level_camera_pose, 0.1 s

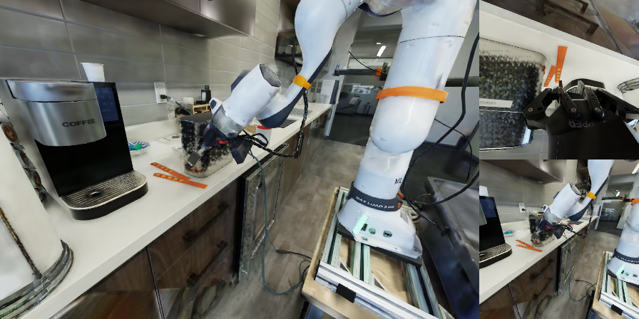R -138 250 528, -60 77 21, -26 6 -96, 42. Camera 354, 2 40 91, 100 -5 0
R466563382440577521474506404042

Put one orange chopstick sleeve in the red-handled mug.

R466568385436573522469502405042
